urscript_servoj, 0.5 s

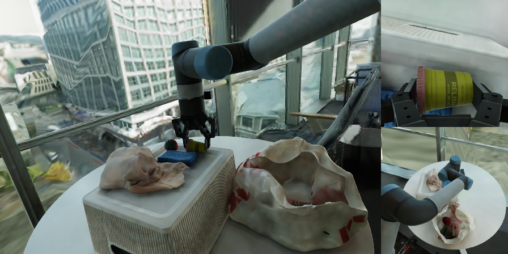R joints -185 -56 75 -108 -90 48, 715 74 184, 0 0 -100, -80 -60 0, 54. Camera 170 422 471, 81 -49 -33, -55 -82 -12
servoj([-3.2262, -0.9838, 1.3052, -1.8911, -1.5700, 0.8417])
rq_move(94)

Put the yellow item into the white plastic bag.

servoj([-3.2312, -1.2152, 1.5263, -1.9777, -1.6850, 0.8400])
rq_move(212)
